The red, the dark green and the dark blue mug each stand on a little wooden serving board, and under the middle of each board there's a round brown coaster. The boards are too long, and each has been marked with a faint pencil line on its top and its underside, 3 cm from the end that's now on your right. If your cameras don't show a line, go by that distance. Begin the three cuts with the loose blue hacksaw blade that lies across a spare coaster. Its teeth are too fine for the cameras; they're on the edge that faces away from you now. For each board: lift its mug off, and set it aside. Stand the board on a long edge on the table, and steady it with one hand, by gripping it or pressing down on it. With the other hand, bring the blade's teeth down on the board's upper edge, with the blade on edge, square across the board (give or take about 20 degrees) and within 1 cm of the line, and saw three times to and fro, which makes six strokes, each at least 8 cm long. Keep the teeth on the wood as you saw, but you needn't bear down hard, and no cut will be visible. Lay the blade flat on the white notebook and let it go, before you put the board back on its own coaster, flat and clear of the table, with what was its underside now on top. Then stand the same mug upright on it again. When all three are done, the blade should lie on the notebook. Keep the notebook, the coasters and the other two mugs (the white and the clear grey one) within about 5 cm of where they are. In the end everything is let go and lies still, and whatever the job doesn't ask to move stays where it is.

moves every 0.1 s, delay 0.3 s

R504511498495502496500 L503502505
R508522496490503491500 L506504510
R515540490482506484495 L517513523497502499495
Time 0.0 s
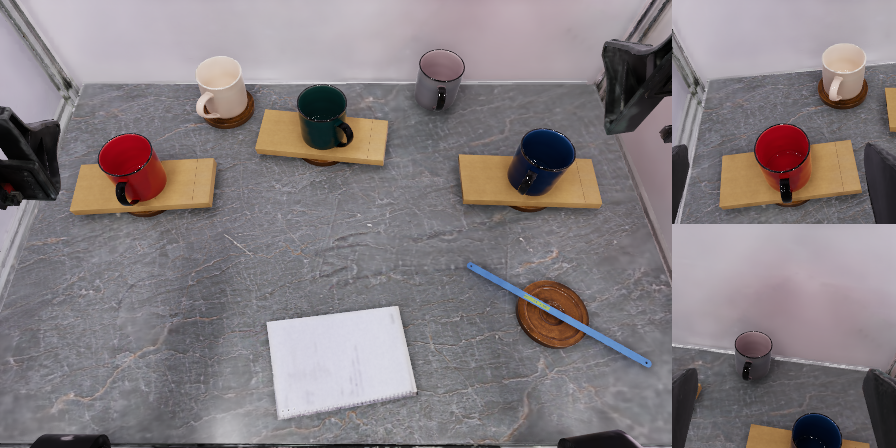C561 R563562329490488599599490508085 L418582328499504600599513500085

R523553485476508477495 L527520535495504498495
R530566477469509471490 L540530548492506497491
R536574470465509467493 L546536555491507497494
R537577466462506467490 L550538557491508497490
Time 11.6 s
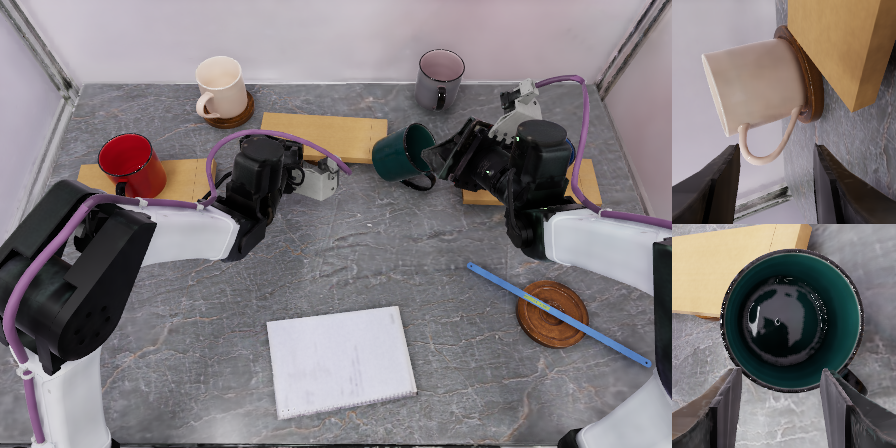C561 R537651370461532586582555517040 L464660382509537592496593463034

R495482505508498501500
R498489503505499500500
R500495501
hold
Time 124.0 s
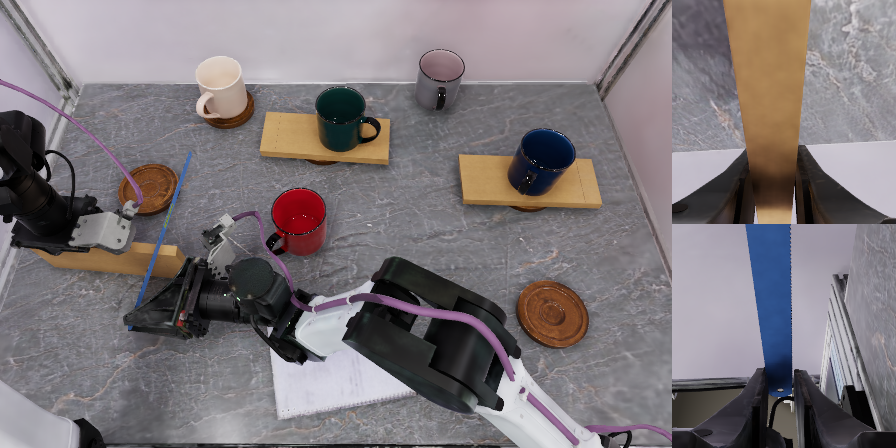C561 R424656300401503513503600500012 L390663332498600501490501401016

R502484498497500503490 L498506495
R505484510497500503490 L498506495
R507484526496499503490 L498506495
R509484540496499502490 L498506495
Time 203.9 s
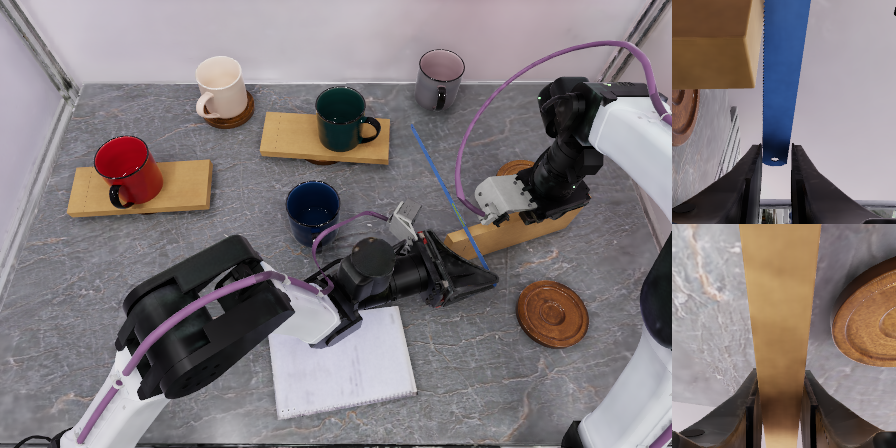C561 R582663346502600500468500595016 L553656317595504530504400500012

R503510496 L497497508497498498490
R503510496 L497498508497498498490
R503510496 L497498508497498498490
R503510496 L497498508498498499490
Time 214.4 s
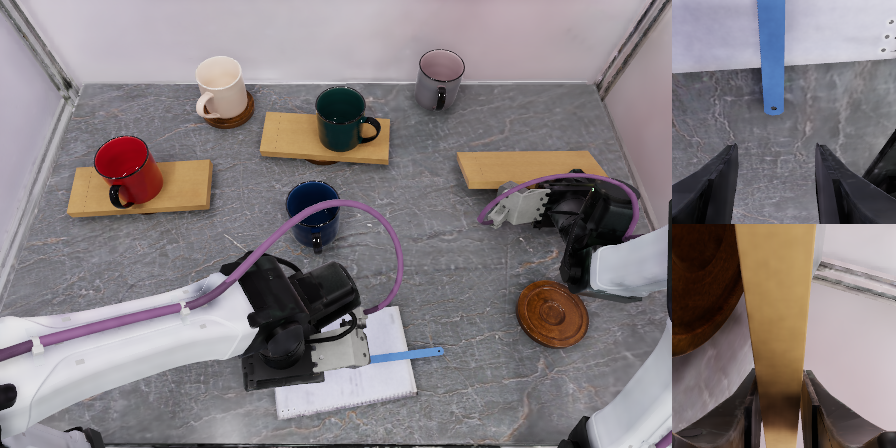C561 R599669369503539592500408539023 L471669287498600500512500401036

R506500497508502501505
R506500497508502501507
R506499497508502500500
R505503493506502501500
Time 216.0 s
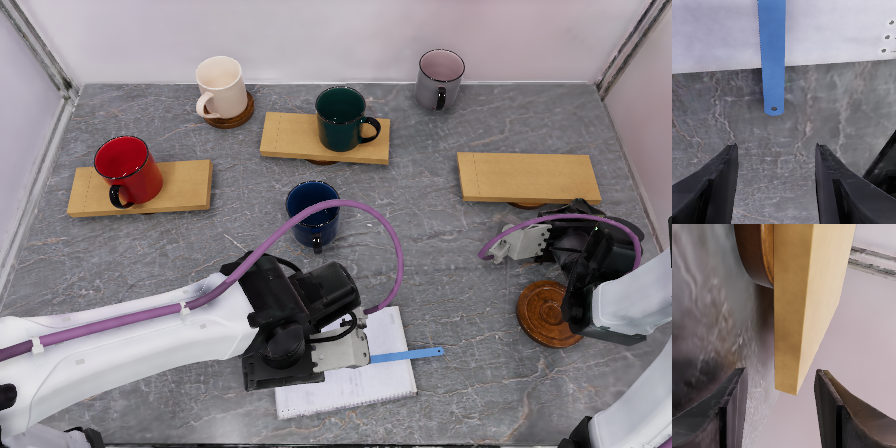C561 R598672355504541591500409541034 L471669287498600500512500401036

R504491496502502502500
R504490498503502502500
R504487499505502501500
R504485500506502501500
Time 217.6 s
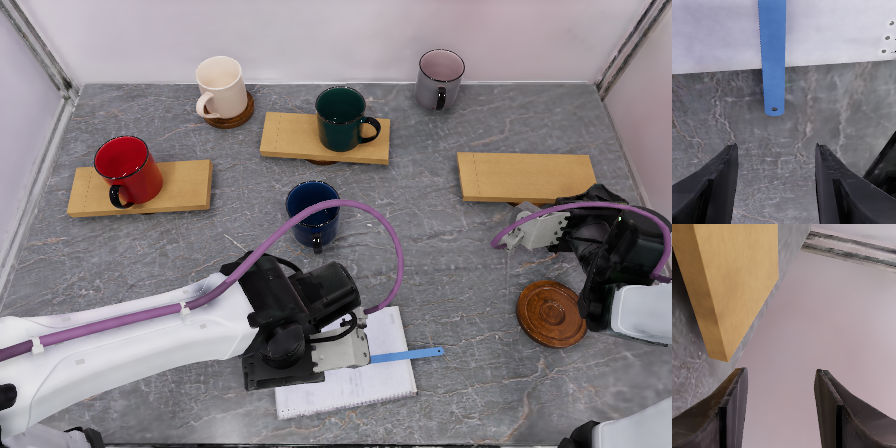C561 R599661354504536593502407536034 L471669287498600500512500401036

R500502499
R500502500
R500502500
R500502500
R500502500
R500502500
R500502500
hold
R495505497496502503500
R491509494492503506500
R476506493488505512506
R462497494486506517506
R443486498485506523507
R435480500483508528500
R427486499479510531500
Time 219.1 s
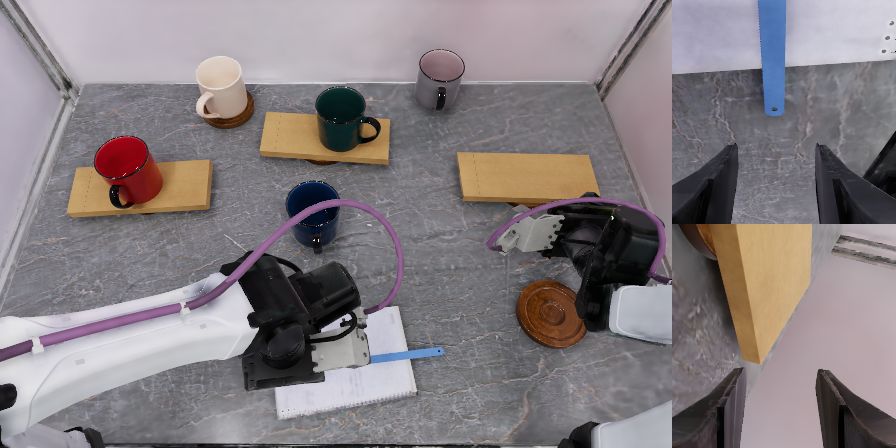C561 R595664352503544590508411544037 L471669287498600500512500401036

R423494494474512533500
R422499492470514532500
R422500490468515530500
R423503490465517526500
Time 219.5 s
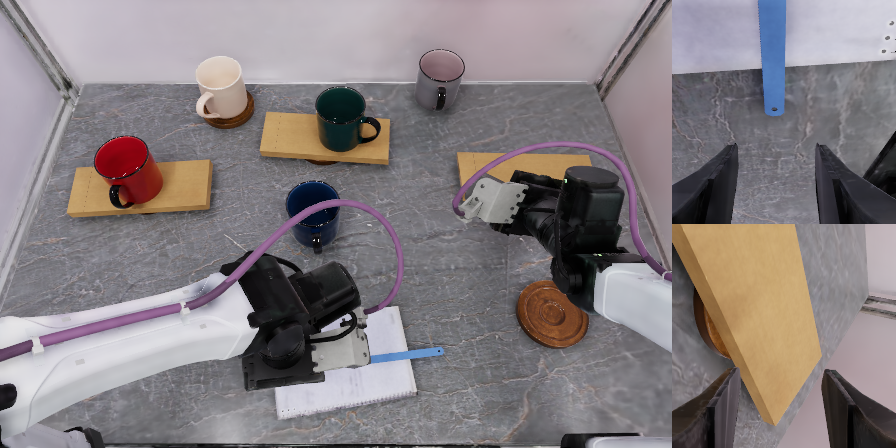C561 R572656355489554583528421555041 L471669287498600500512500401036

R423506487464518523500
R424505486463520518500
R426502484463521514500
R427499485463521509500
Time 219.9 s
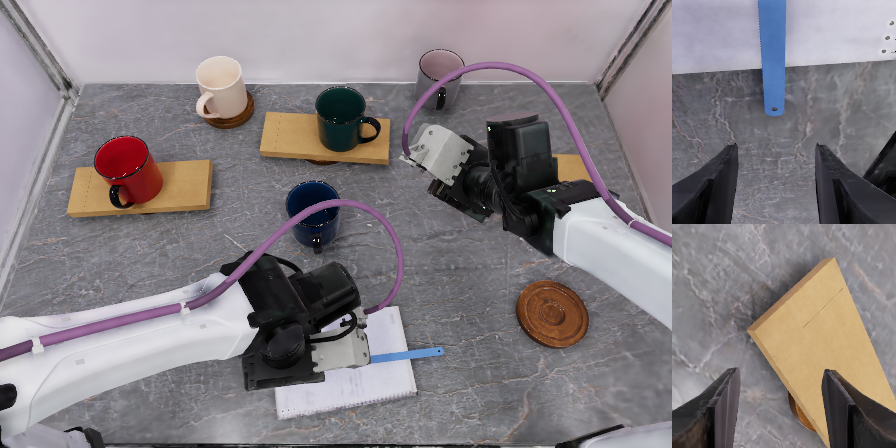C561 R545653356476570568551449570042 L471669287498600500512500401036

R429498484464521506500
R436497485468518503500
R444497485472516500500
R458496490481511500500
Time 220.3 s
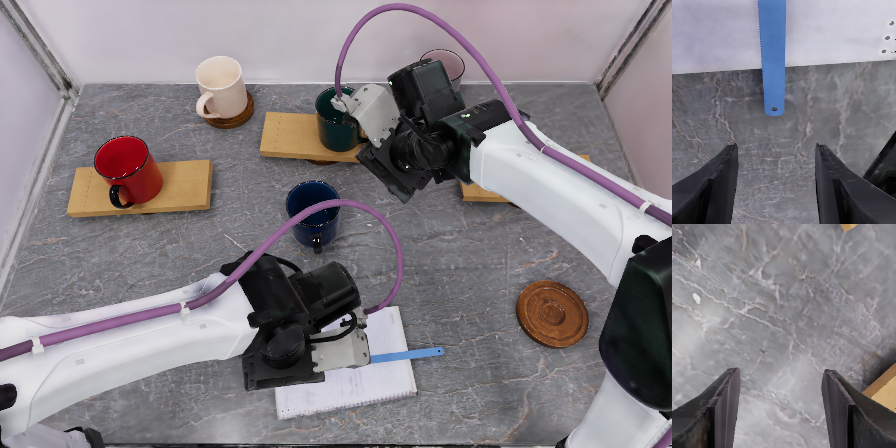C561 R518651358472584547566481573042 L471669287498600500512500401036

R468494497489507501500
R486497491493504499500
R496496489495503499500
R502498486495502498500
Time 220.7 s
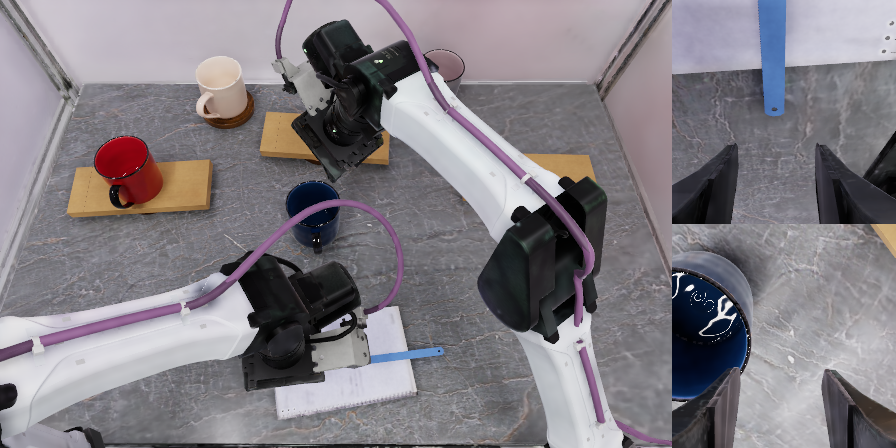C561 R497650361473590535575497567042 L471669287498600500512500401036

R501497489497501498500
R500496491
R499495492
R498495494
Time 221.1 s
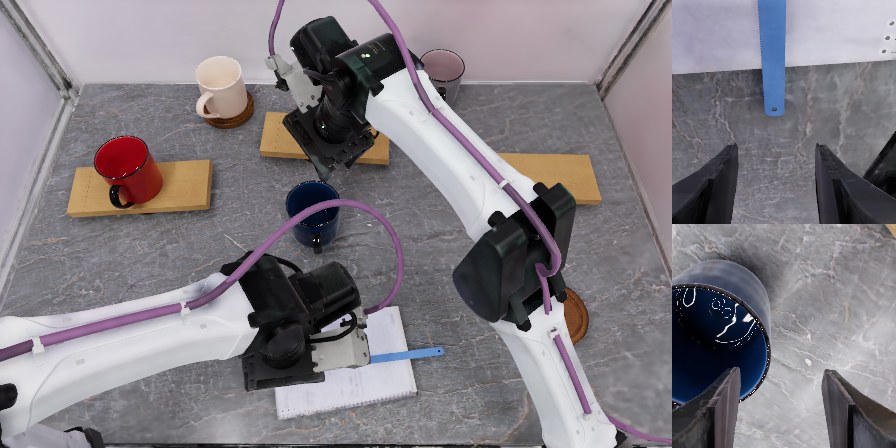C561 R495650361474591532577499564042 L471669287498600500512500401036

R498494497
R499494500
R501495502
R502499501
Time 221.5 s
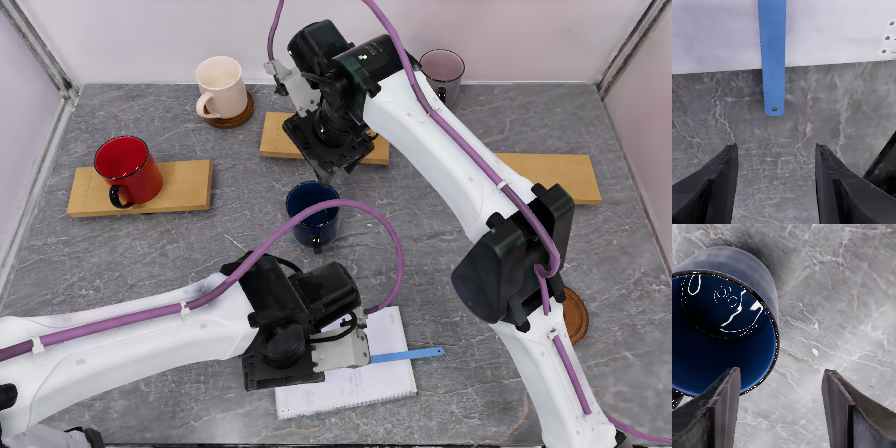C561 R495650358475592529577500564042 L471669287498600500512500401036

R502501501
R502501501
R502501501
R502501501
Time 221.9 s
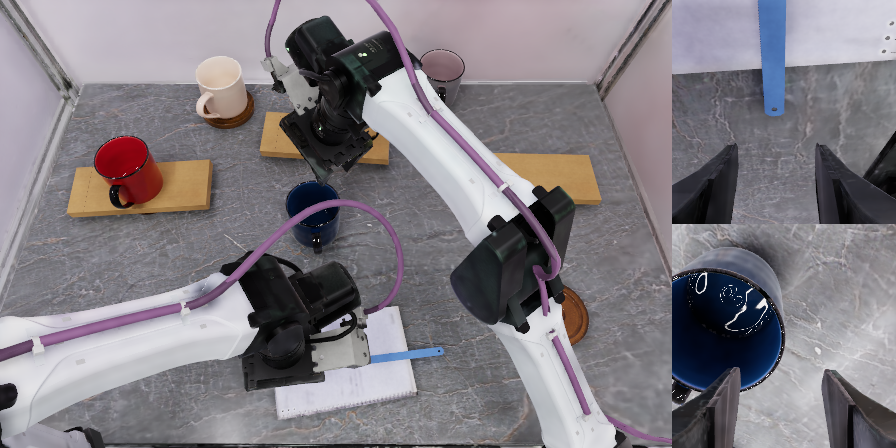C561 R494649358475592530577500564042 L471669287498600500512500401036

R502501501
R502501501
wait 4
R497505504501500501500
R494509508503500502500
R492520510504500503500
R491526513505500504500
R492523512506500504500
R490514514508500506500
R491505512508499506500
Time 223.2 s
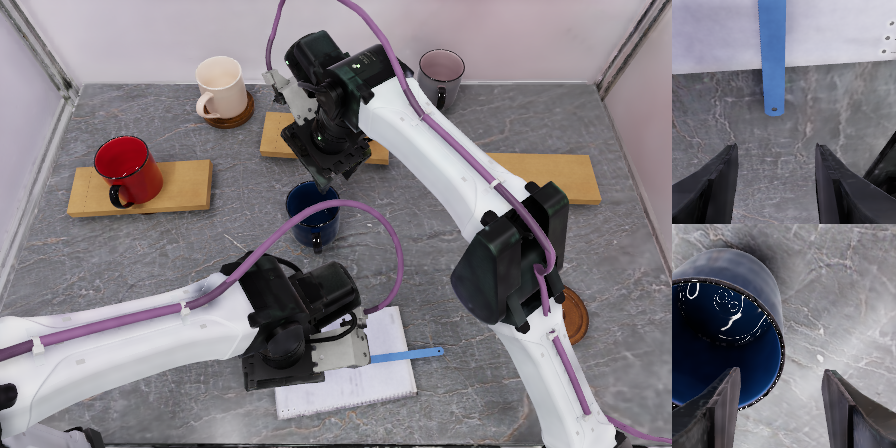C561 R494657358477593527577500564042 L471669287498600500512500401036

R493502510507500505500
R494495509506500505500
R495492506505499504500
R495487506505499504500
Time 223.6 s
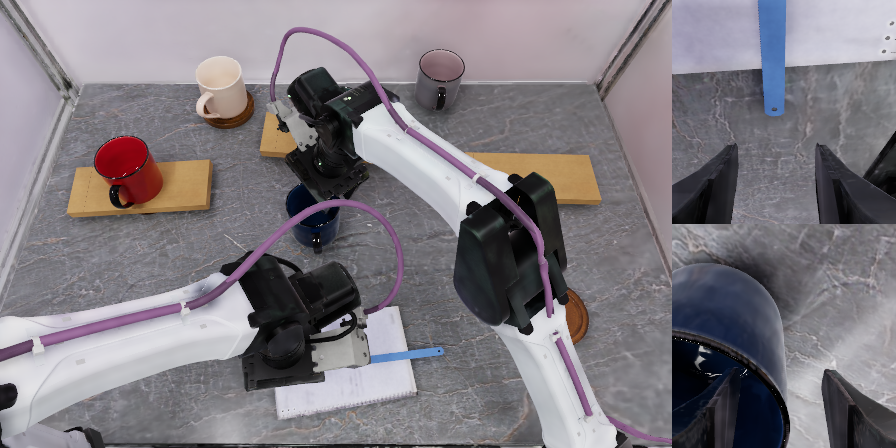C561 R494669358478594526577500564042 L471669287498600500512500401036

R495485505505499504500
R495483506505499504500
R495482506505500504500
R495482505504500503500
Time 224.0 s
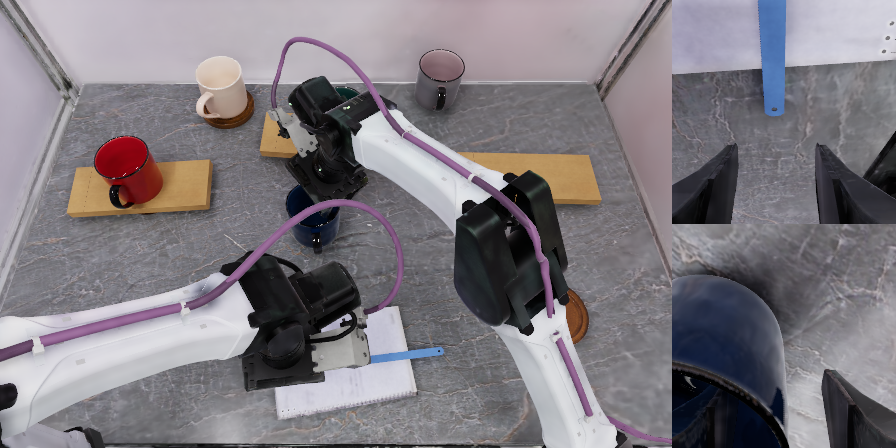C561 R494673358478594526577500564042 L471669287498600500512500401036

R495482505504499503500
R496483505504499503500
R497486505504500503500
R497490504503500502500
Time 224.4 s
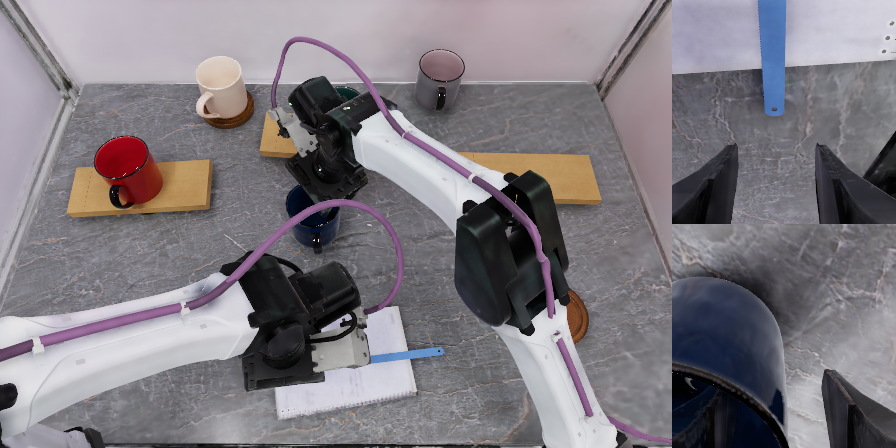C561 R494672358477594527577500564042 L471669287498600500512500401036

R498497502
R499504500
R500506500
R500506500
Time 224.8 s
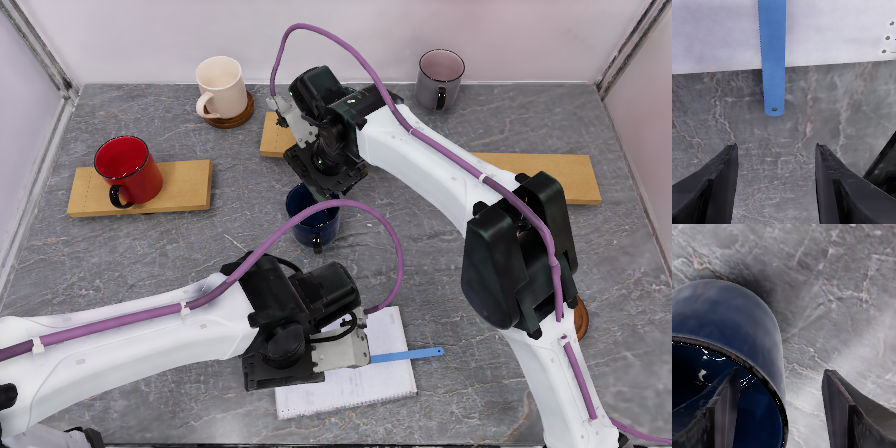C561 R493667359475592531577500564042 L471669287498600500512500401036

R500505500
R500505500
R500505500
R500505499
R500506499
R501507499
R501507499
R501506499
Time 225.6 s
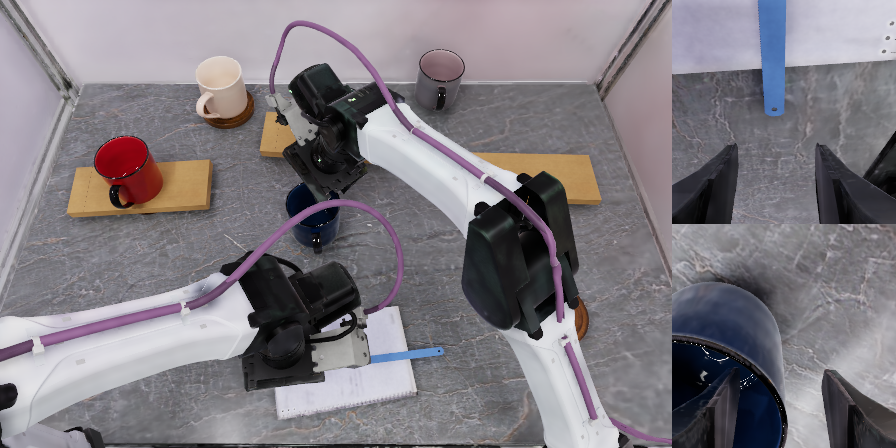C561 R493666360474591531577499564042 L471669287498600500512500401036

R501504499
R501502499
hold
hold
hold
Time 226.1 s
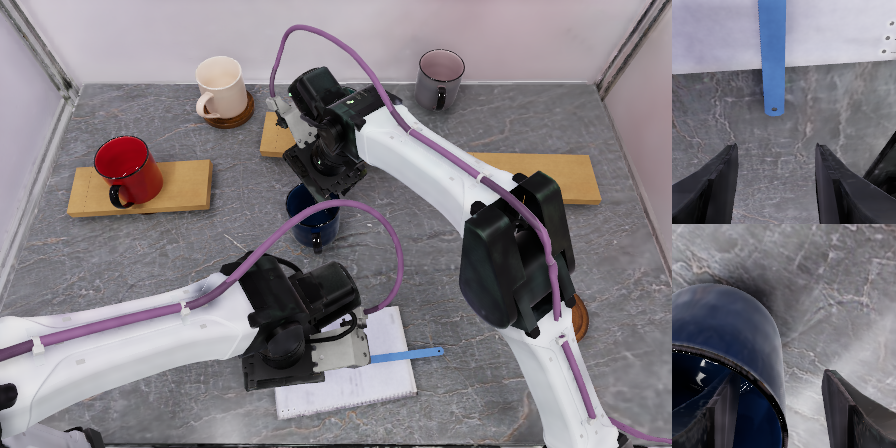C561 R493668360475592530577500564042 L471669287498600500512500401036

R501500499499500500460
R501500499500500500460
R500499499500500500473
R500500498499500500495
R500500499499500500495
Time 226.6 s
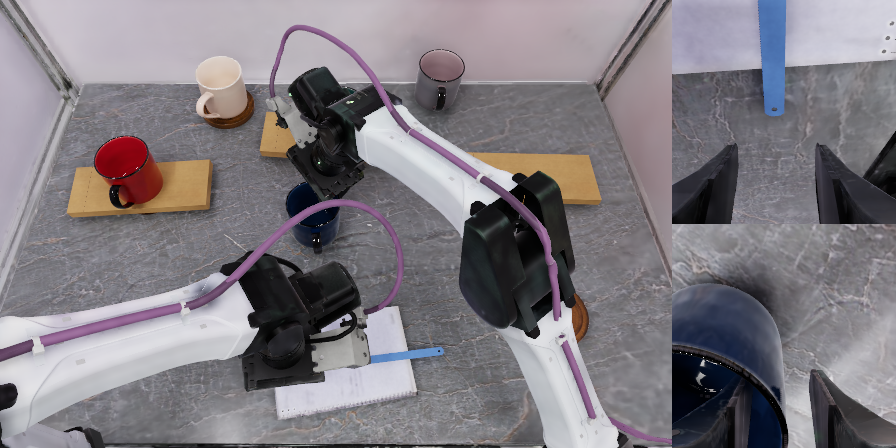C561 R493668360475592531577499564017 L471669287498600500512500401036

R501500499499500500495
R500496498
R500492496
R501481495
R501470495499500501495
R500455499501500503495
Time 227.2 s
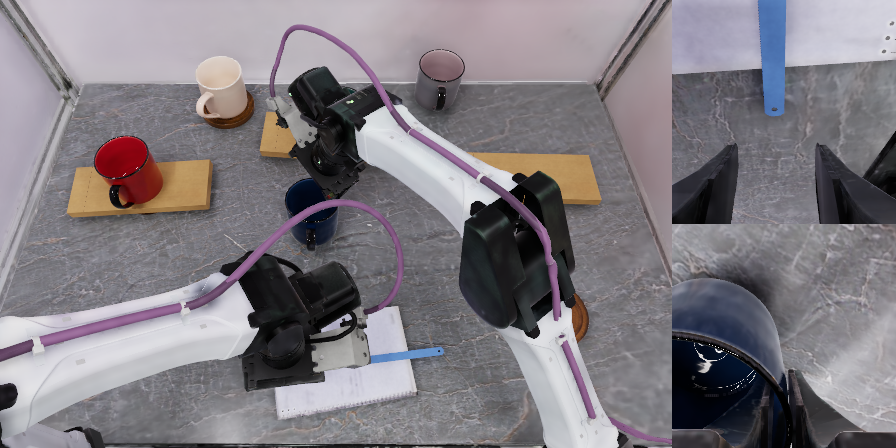C561 R493668360475592531577499564006 L471669287498600500512500401036

R498445504503500504495
R506447509505503505495
R515454511505505505495
R538472511503510504495
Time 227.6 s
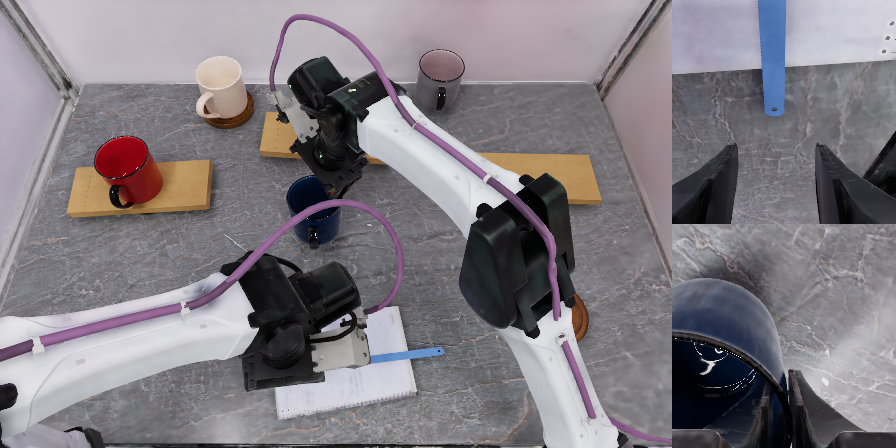C561 R494662358477593529577499564006 L471669287498600500512500401036

R555475513504514504495
R568474513505517505495
R571467515508518506495
R568463519511518507495
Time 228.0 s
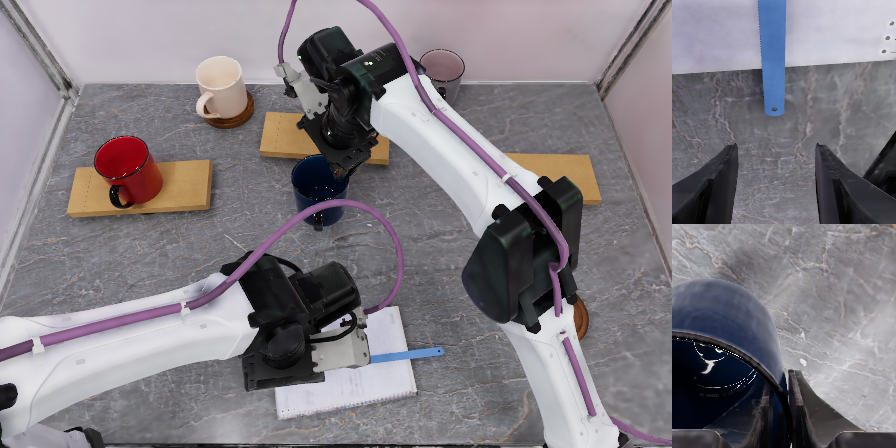C561 R500655361478593531580499560006 L471669287498600500512500401036

R566466519512517506495
R566472516510517505495
R566477515509516504495
R567478514509516504495
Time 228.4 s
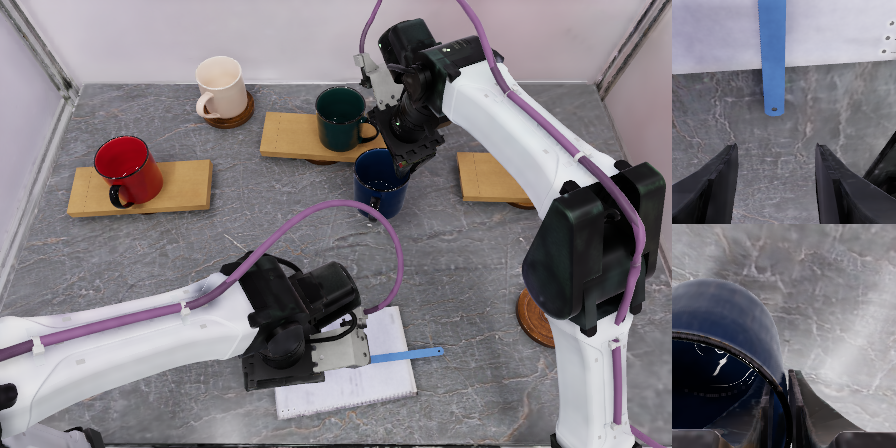C561 R526655364485594531590499544006 L471669287498600500512500401036

R568478514509516503495
R568477513509516503495
R568475514509515502495
R568476514509515502495
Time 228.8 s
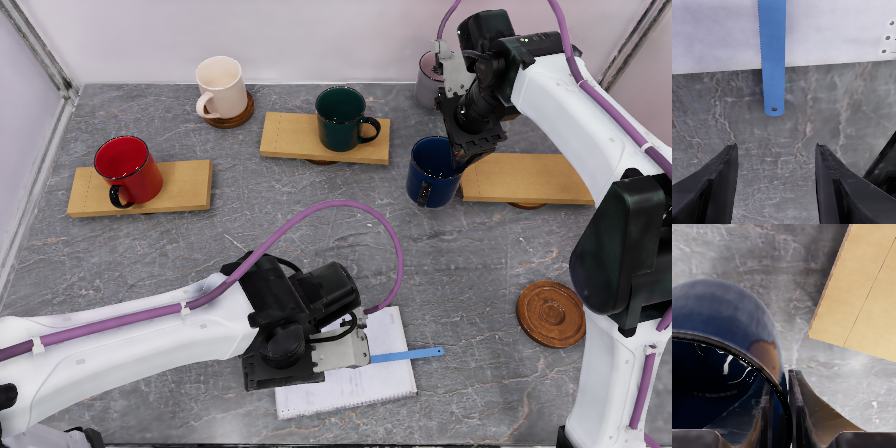C561 R549655367492594534597499526006 L471669287498600500512500401036

R568476515509515502495
R562478518510513501495
R557484520510511501495
R539498517507507501495
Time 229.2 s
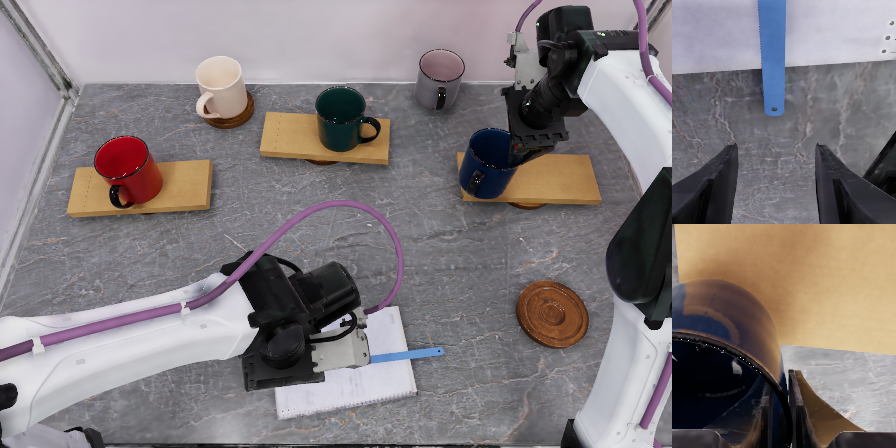C561 R573654370499594535600499505006 L471669287498600500512500401036

R527506515506504501495
R510507515506501501495
R501505516507499500495
R498505513506498500495
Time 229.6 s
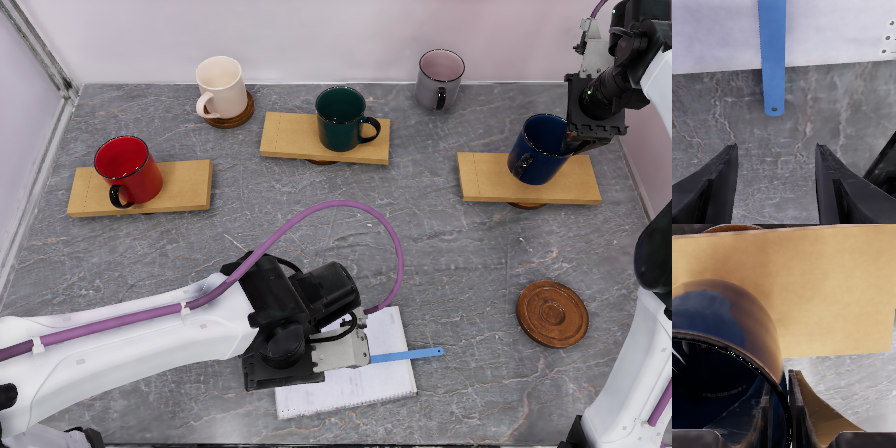C561 R593653372505592538599499490006 L471669287498600500512500401036

R497510508504498501495
R497512505502498501495
R497513504
R498510505502498500495
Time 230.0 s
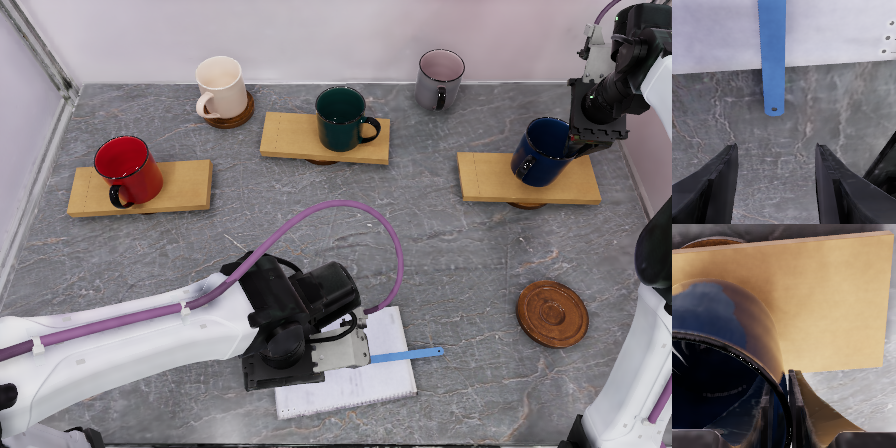C561 R595656373506592539599499488006 L471669287498600500512500401036

R498507505502498500495
R499501507503498500495
R499500507503498500495
R499500507504498500495
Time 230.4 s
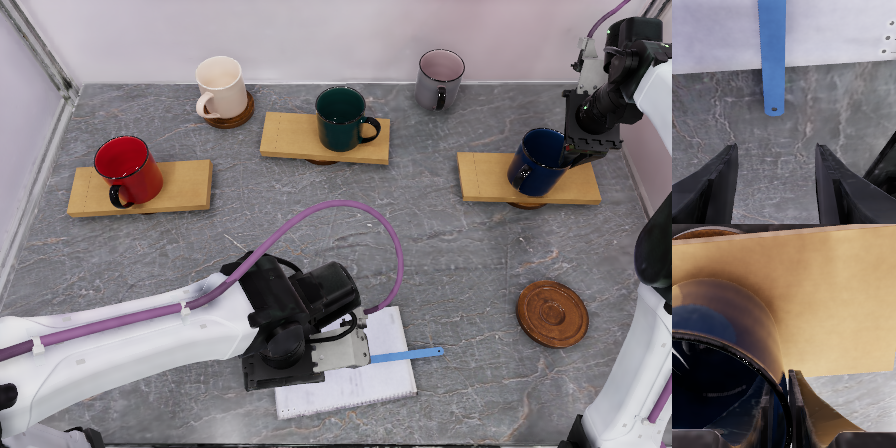C561 R595660372505593536599499488006 L471669287498600500512500401036

R499500507504498500495
R499500507503498500495
R499500507503498500495
R498500507503498500495
R498500505
R498500504
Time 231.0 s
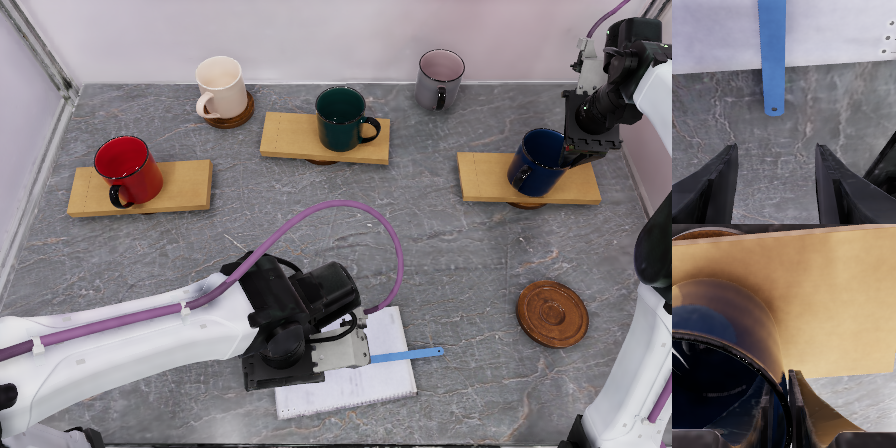C561 R595661372505593537599499489006 L471669287498600500512500401036

R498500502
R498500500
R498499500
R498500499
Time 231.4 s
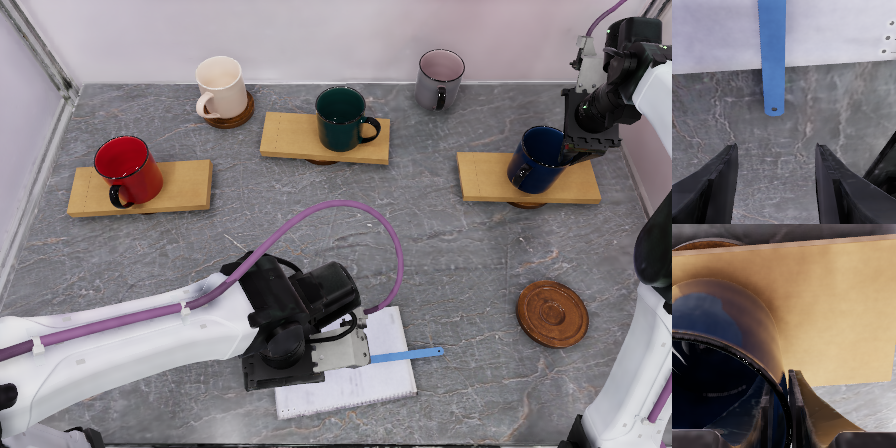C561 R595661374505592539599499490006 L471669287498600500512500401036

R498500499
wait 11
R499497500501500500514 L496496499499500501500
R499495502502500500510 L491493498
R500494503502500500528 L484484498499499501500
R504490504503501498519 L478476497500497501500
R507489503503502498521 L470467503502489496505
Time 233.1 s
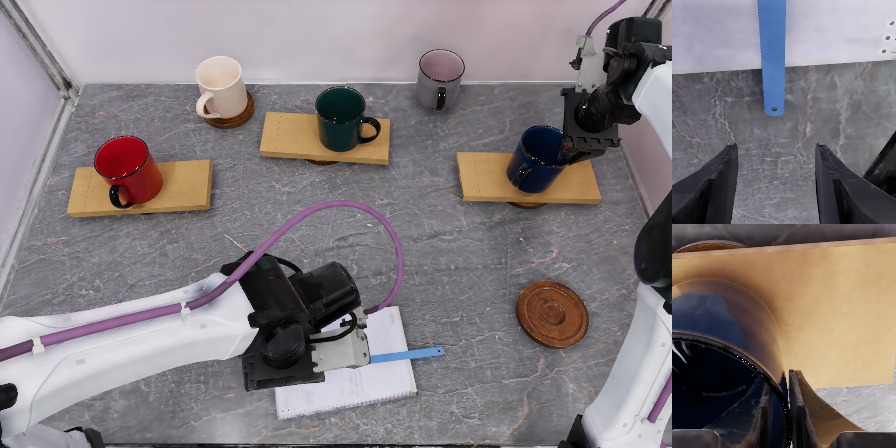C561 R594661374504592539600500491012 L471669287498600500512500401036

R508489503503502497509 L464463508505481493505
R508482502504502497506 L457465516508470488512
R508475501506502497500 L454469521510461486509
R507460498509502497500 L452474525512454484515
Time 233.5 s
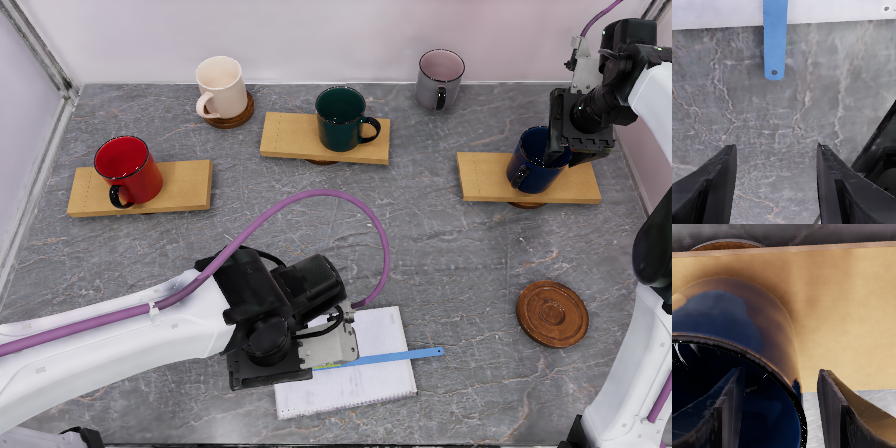C561 R593661374502592539600501492039 L466663287500600501517501401039

R507446496511502496500 L452476528514450483510
R507437494512502496500 L453477530516449482516
R508436492511503496500 L454476533518449481510
R507444481507503497507 L456475536521450482515
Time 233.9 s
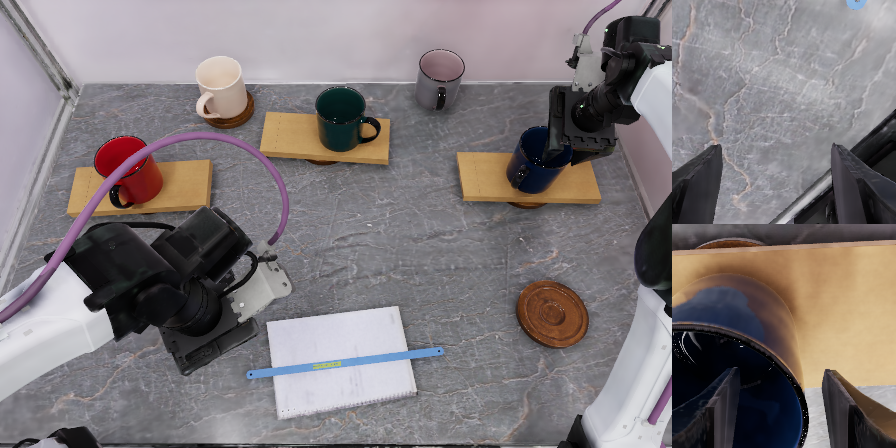C561 R592658374502591542600502492042 L450654294511598514554506416055

R506451471504503498507 L457474537522451482509
R504454454502503498521 L463477533521458485513
R502457438501503498517 L466479530520463487507
R501465429499503498526 L478484523515475491507
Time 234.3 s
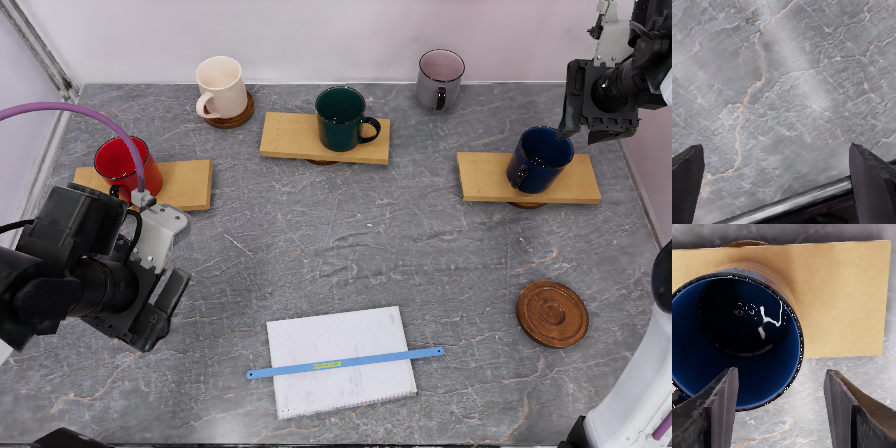C561 R592642372503586551600501493046 L432647302510592537590507458072

R503471429498503498516 L484487518512482493500
R506481446497503498516 L494490514509491495500
R508491459496503498507 L498492512508495497500
R509500476496502498500 L501492510507498497500
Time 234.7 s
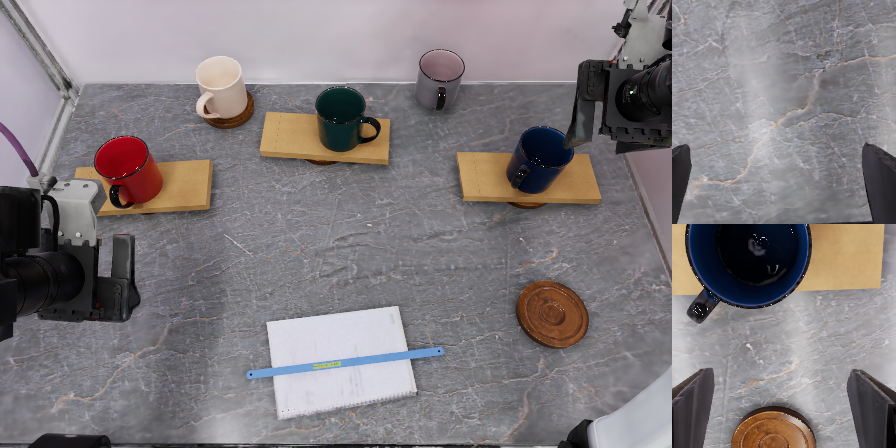C561 R589630356502584554600502493073 L420643307501585552600503494083

R510504484495502498500 L502492509506498498500
R510502490497502498500 L502492509506499498500
R510499493498502498500 L502492509506499498500
R510498493498502497500 L501493508506499498500
